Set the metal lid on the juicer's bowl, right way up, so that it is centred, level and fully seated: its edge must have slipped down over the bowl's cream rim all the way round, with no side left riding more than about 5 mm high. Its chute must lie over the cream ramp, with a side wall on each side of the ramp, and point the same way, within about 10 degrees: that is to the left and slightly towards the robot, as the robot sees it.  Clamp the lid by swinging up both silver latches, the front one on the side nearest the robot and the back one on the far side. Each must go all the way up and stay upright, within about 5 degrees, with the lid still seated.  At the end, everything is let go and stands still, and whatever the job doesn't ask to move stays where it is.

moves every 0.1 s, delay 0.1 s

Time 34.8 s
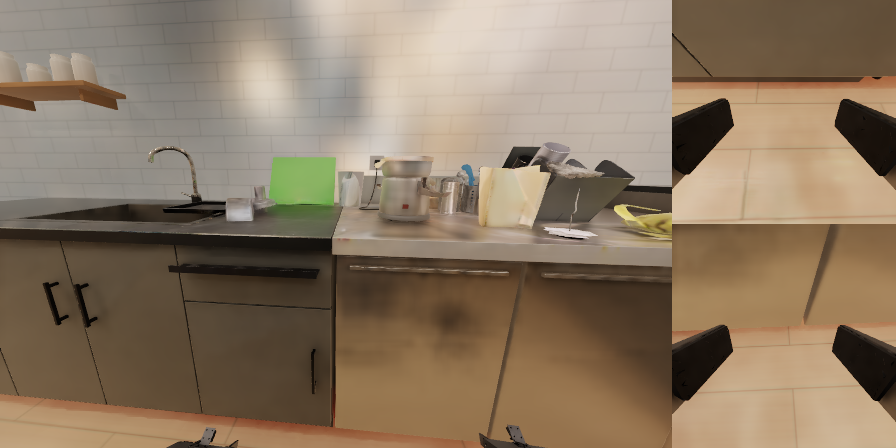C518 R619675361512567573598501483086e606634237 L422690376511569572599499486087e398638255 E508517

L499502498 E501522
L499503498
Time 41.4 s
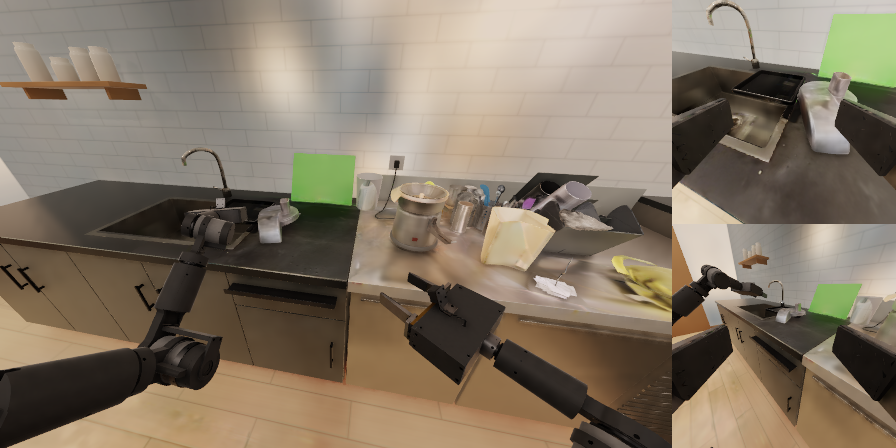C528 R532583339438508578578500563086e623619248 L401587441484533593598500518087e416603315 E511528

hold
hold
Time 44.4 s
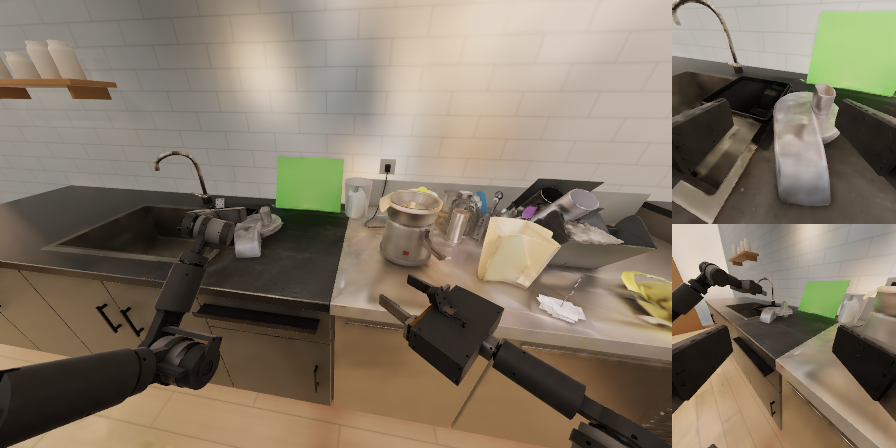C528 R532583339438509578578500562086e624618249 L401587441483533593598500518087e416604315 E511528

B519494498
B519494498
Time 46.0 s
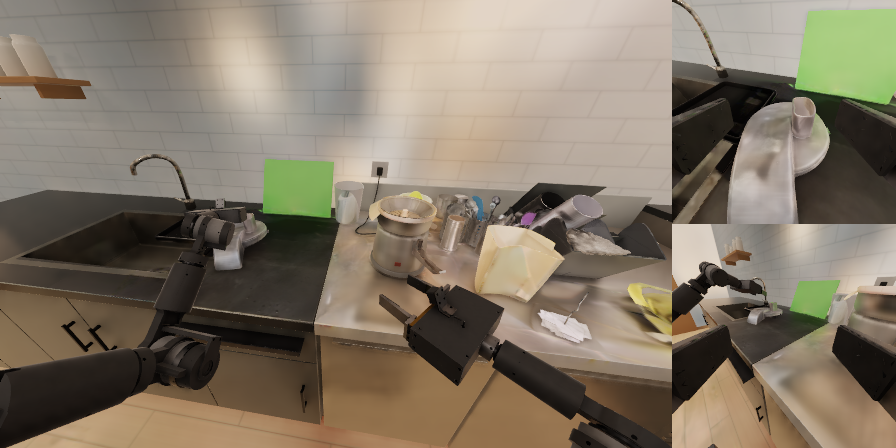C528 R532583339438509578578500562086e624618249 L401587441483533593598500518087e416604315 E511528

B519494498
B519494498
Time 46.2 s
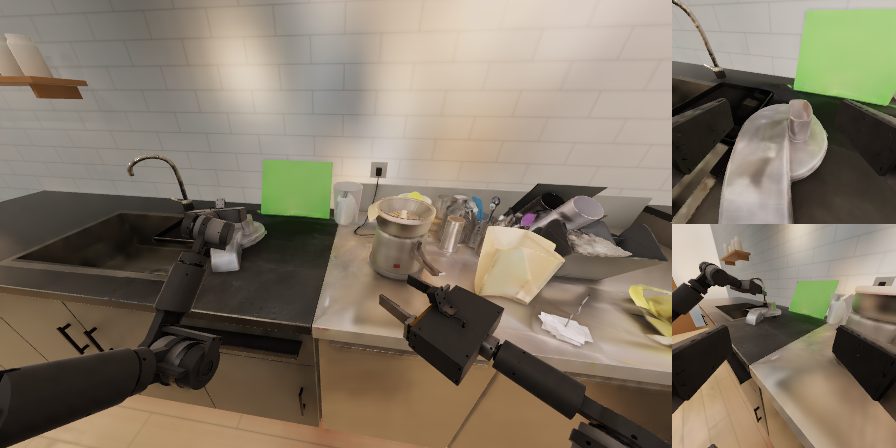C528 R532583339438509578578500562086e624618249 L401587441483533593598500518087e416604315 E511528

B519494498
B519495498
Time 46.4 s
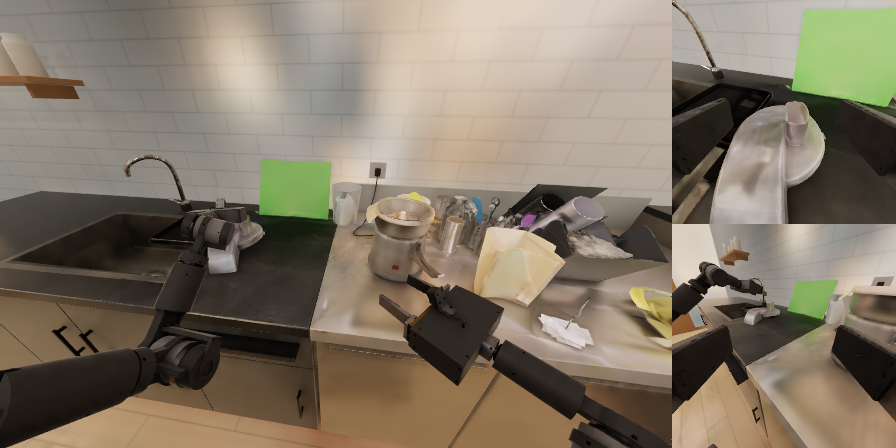C528 R532583339438509578578500562086e624618249 L401587441483533593598500518087e416604315 E511528

B514496498
B509497499
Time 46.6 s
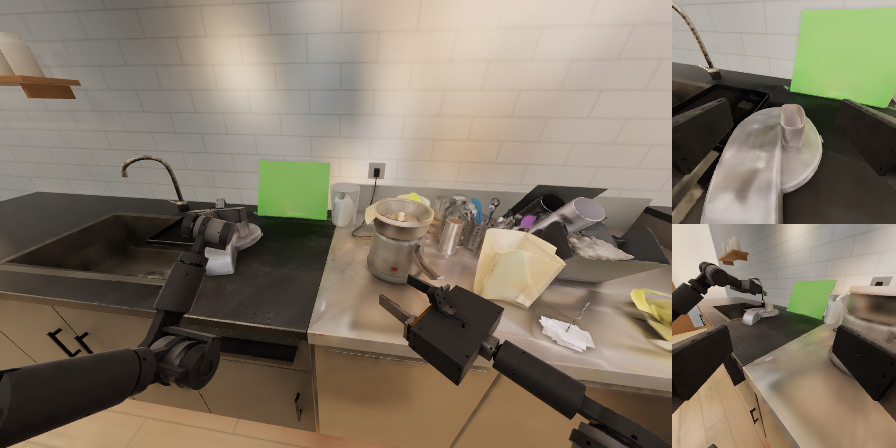C528 R532583339438509578578500562086e624618249 L401587441483533593598500518087e416604315 E511528

B505498499
hold
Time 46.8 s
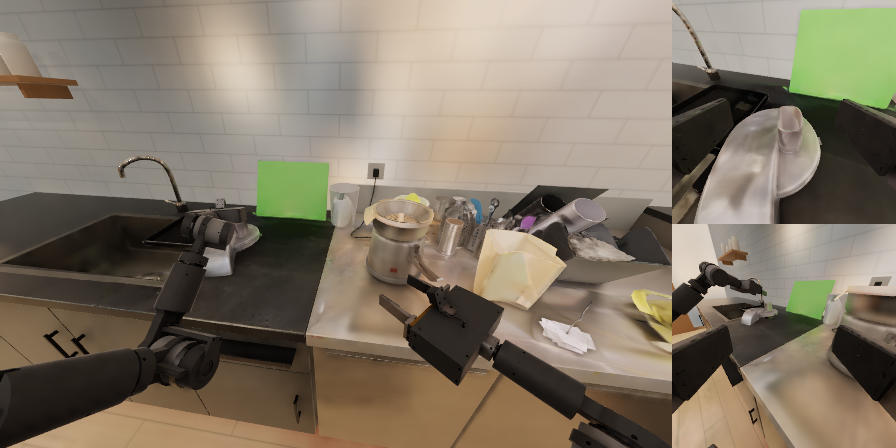C528 R532583339438509578578500562086e624618249 L401587441483533593598500518087e416604315 E511528

hold
hold
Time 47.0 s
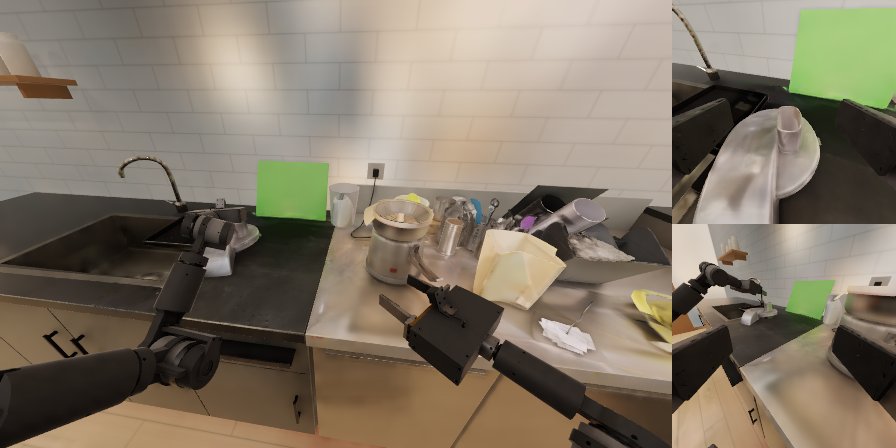C528 R532583339438509578578500562086e624618249 L401587441483533593598500518087e416604315 E511528

hold
L501501503e499498501
L500506510e497496503
L499512519500499501500e494494505
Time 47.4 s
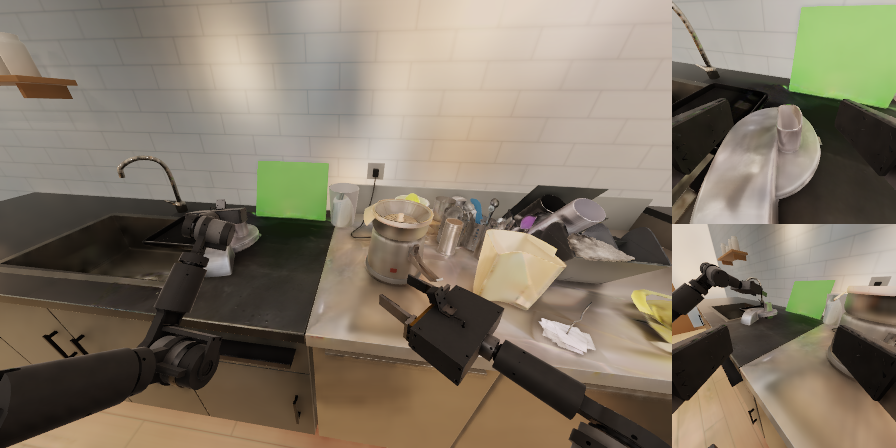C528 R532583339438509578578500562086e624618249 L401589442483534593598499518087e416603316 E511528

L499518525e491492506
L499524527e490492506
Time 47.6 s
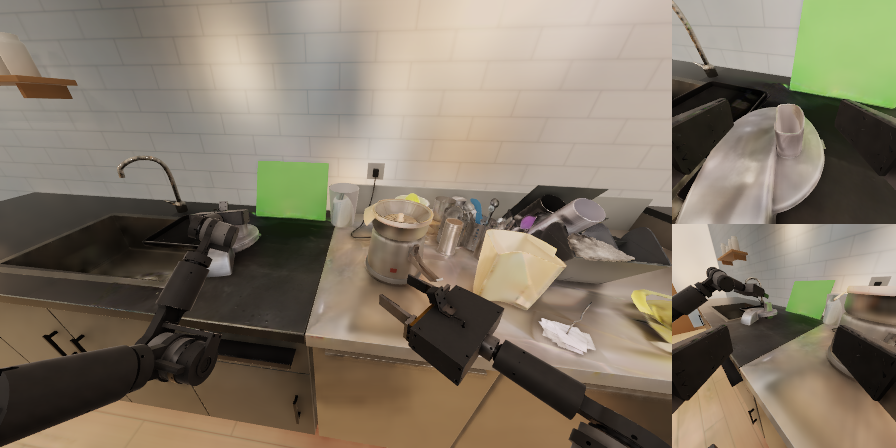C528 R532583339438509578578500562086e624618249 L400593446482534592598500519087e414602317 E511528

L499528525501501501500e490492506
L498530522e490493505
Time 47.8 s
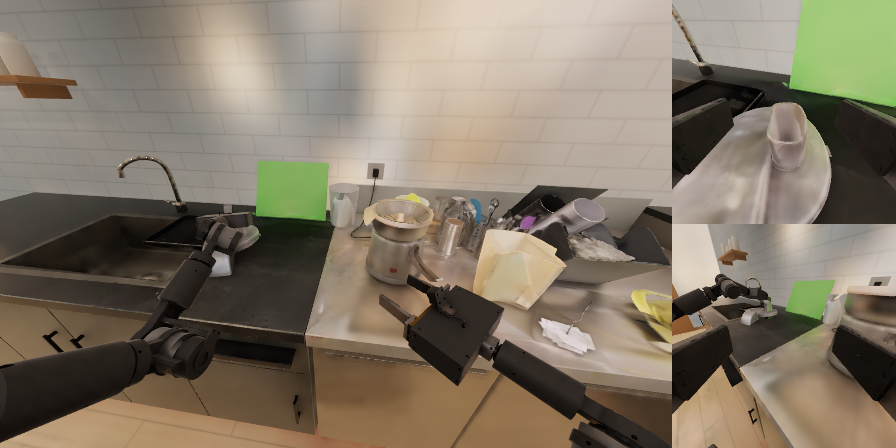C528 R532583339438509578578500562086e624618249 L400599452482534592598500519087e412600318 E511528

L498530518500501500500e491492505
L498524512499502500500e493493505
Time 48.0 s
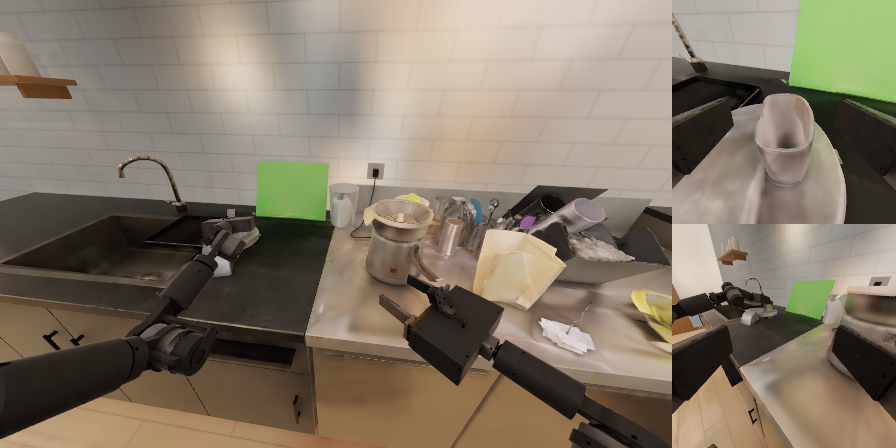C528 R532583339438509578578500562086e624618249 L400606456483533593598500518087e410599319 E511528

L498514506e496495503
L499505502e498498501
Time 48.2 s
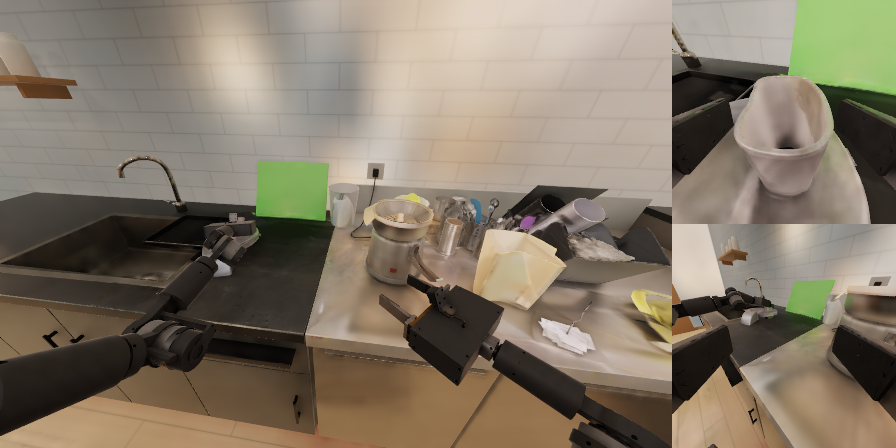C528 R532583339438509578578500562086e624618249 L400610458484534593599500517087e409598320 E511528

hold
hold
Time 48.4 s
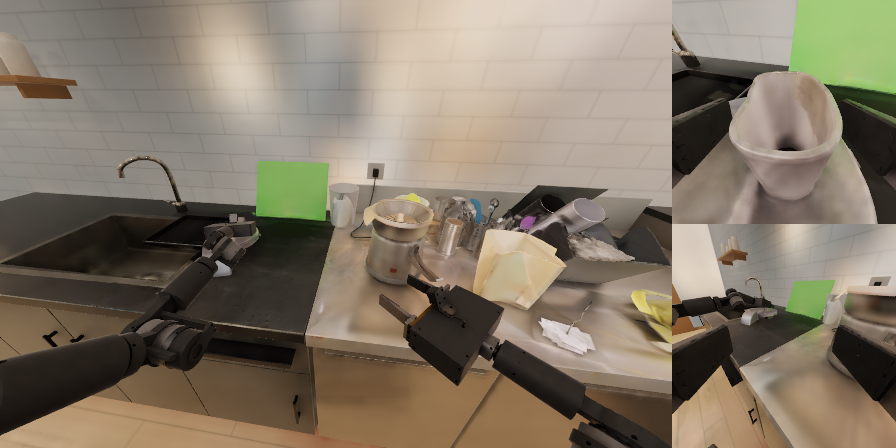C528 R532583339438509578578500562086e624618249 L399611459484534593599500517087e408597320 E511528

hold
hold
L501499501500500499460
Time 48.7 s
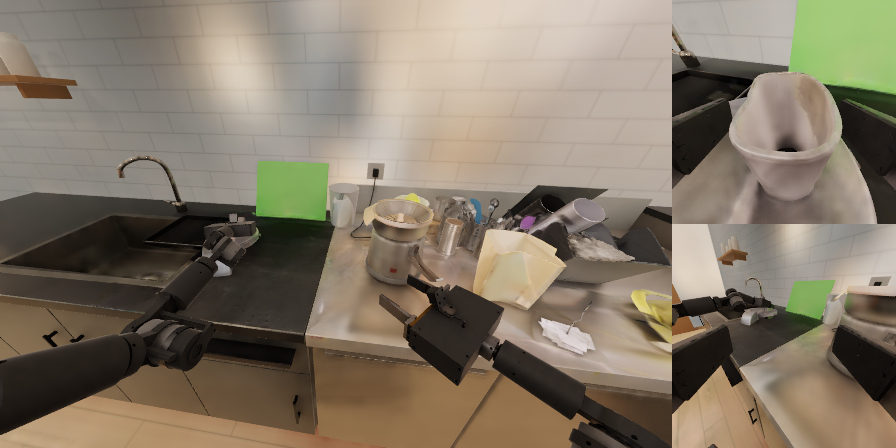C528 R532583339438509578578500562086e624618249 L399611459484534593599500517087e408597320 E511528

L500499501500500499460
L500499500500500500460
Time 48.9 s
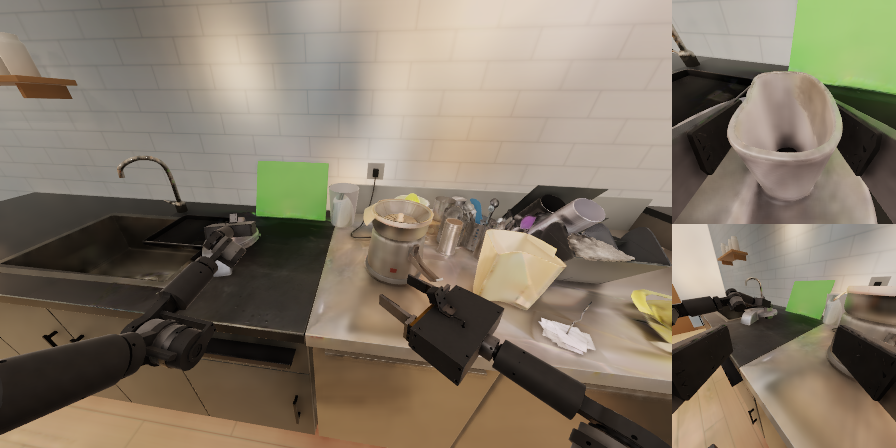C528 R532583339438509578578500562086e624618249 L399611459484534593599500517058e408597320 E511528

L500500500500500500460
L500500500500500500460
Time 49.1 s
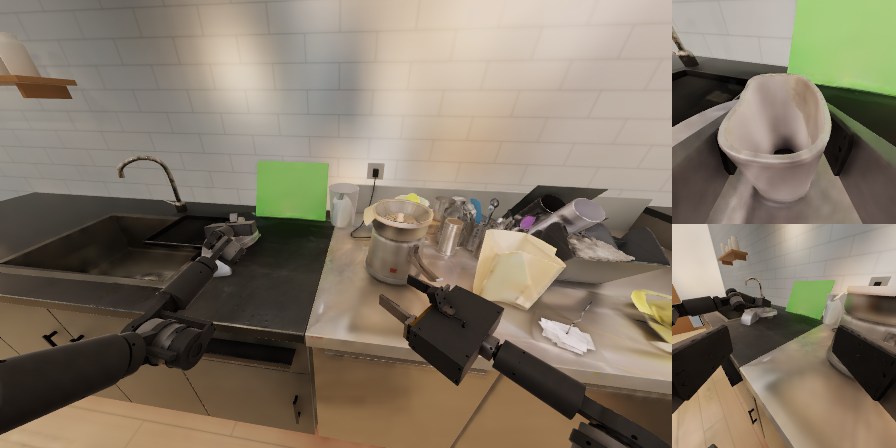C528 R532583339438509578578500562086e624618249 L400610459485534593599499517045e408597320 E511528

L500500500500500500460
L500500500500500500460
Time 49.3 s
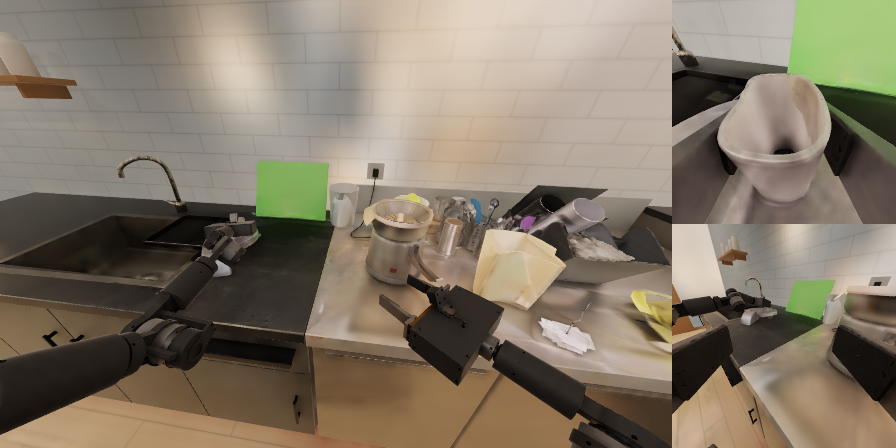C528 R532583339438509578578500562086e624618249 L400610459485534593599499517045e408597320 E511528

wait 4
L504485496500502500490
L509471493500504500490
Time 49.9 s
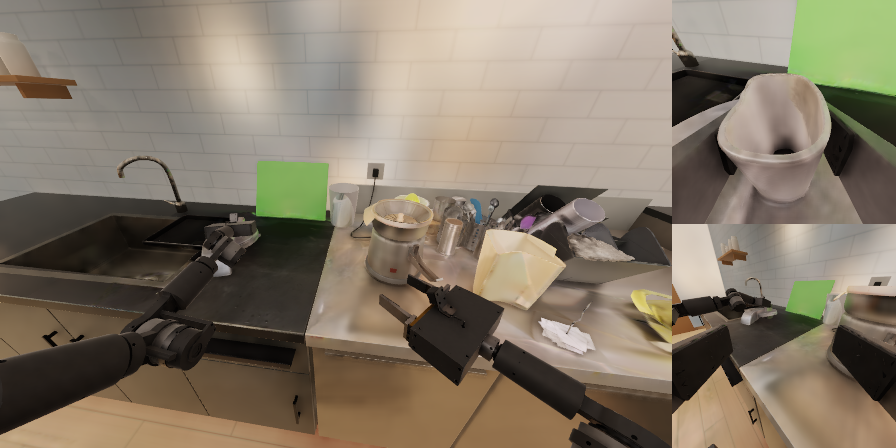C528 R532583339438509578578500562086e624618249 L400610458485535593599499517045e408597320 E511528

L522468484500509499490
L534469476501513500490
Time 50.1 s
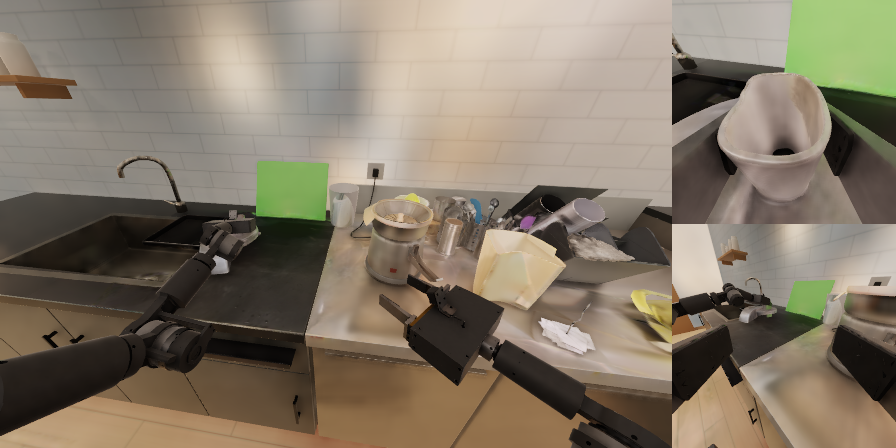C528 R532583339438509578578500562086e624618249 L403605456489536593599499512045e408599320 E511528

L538472472501514500490
L538472472500515499490
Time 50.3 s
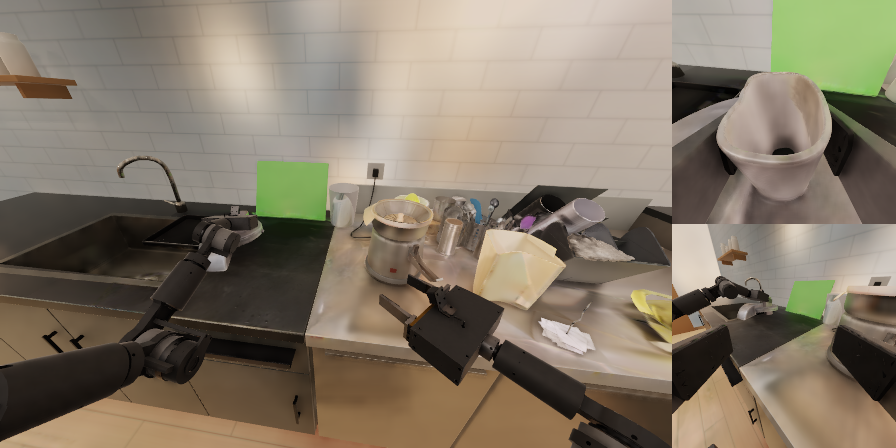C528 R532583339438509578578500562086e624618249 L410598450498535594600499502045e407602318 E511528

L537471472500515499490
L536470472501515500490
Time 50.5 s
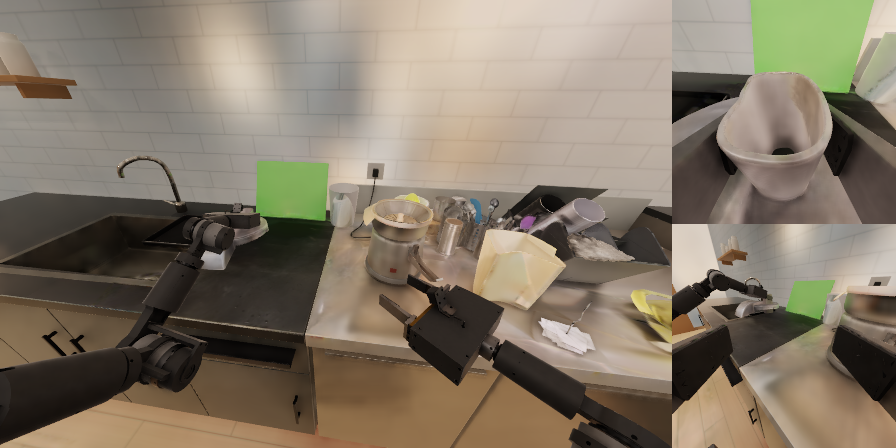C528 R532583339438509578578500562086e624618249 L418592444509535593600499491044e405603317 E511528

L537471473501515500490
L537471473501515500490
